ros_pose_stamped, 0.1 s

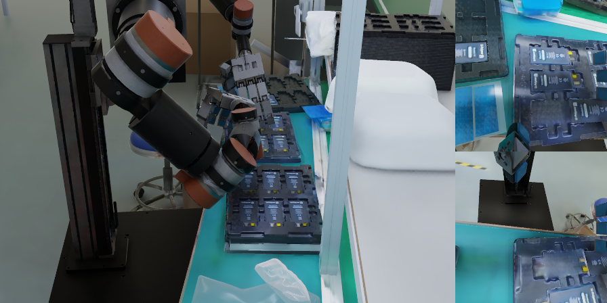R 223 10 81, -38 -16 -91, -53 -77 35, 137, tips -101 -35 149, -160 -195 131, -132 -216 127, -102 -232 126. L 360 238 61, 22 22 -95, 49 -87 -9, 140, tips -105 37 147, -154 201 130, -125 219 128, -92 229 130. Base. Camera 133 -1598 872, 8 88 -47, 100 -9 0
right_pose: {position: {x: 0.2228, y: 0.0102, z: 0.0813}, orientation: {x: 0.928, y: -0.308, z: -0.157, w: 0.138}}
right_gripper: {position: 0.1366}
right_thumb: {thumb_x: -0.1012, thumb_y: -0.0345, thumb_z: 0.1494}
right_index: {index_x: -0.1601, index_y: -0.1955, index_z: 0.1305}
right_middle: {middle_x: -0.1323, middle_y: -0.2155, middle_z: 0.1272}
right_ring: {ring_x: -0.1019, ring_y: -0.2318, ring_z: 0.1262}
left_pose: {position: {x: 0.3595, y: 0.2378, z: 0.0608}, orientation: {x: -0.956, y: -0.245, z: -0.137, w: 0.080}}
left_gripper: {position: 0.1397}
left_thumb: {thumb_x: -0.1046, thumb_y: 0.0374, thumb_z: 0.1467}
left_index: {index_x: -0.1543, index_y: 0.2007, index_z: 0.1295}
left_middle: {middle_x: -0.1250, middle_y: 0.2186, middle_z: 0.1281}
left_ring: {ring_x: -0.0916, ring_y: 0.2292, ring_z: 0.1296}
base: {forward: 0.0000, left: 0.0000, turn_left: 0.000}

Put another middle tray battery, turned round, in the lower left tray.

right_pose: {position: {x: 0.2219, y: 0.0025, z: 0.0806}, orientation: {x: 0.928, y: -0.308, z: -0.157, w: 0.138}}
right_gripper: {position: 0.1391}
right_thumb: {thumb_x: -0.1017, thumb_y: -0.0350, thumb_z: 0.1493}
right_index: {index_x: -0.1597, index_y: -0.1951, index_z: 0.1308}
right_middle: {middle_x: -0.1321, middle_y: -0.2153, middle_z: 0.1274}
right_ring: {ring_x: -0.1020, ring_y: -0.2319, ring_z: 0.1261}
left_pose: {position: {x: 0.3584, y: 0.2302, z: 0.0608}, orientation: {x: -0.957, y: -0.245, z: -0.137, w: 0.080}}
left_gripper: {position: 0.1422}
left_thumb: {thumb_x: -0.1046, thumb_y: 0.0379, thumb_z: 0.1466}
left_index: {index_x: -0.1541, index_y: 0.2004, index_z: 0.1297}
left_middle: {middle_x: -0.1247, middle_y: 0.2181, middle_z: 0.1284}
left_ring: {ring_x: -0.0912, ring_y: 0.2286, ring_z: 0.1299}
base: {forward: 0.0000, left: -0.0001, turn_left: 0.000}
